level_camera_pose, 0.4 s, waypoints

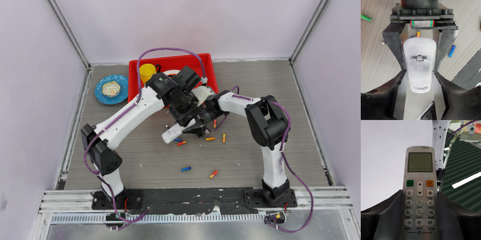R -22 771 417, -86 11 -50, 51 0 -86, 47. L -13 725 423, 32 93 19, 51 0 -86, 37. Camera 947, -3 86 50, 100 4 0
R494693354414511450551500414047 L497681356532593519551500414037

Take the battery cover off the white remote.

R494693354414510449551500414036 L498684357531593520551502414031
